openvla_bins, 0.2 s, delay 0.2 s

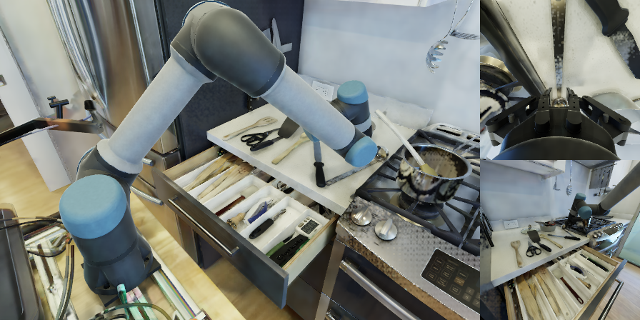R 422 -17 978, 41 59 70, -50 -49 71, 32. Camera 618, -2 -82 -58

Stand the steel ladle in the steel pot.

132 135 135 128 128 128 94
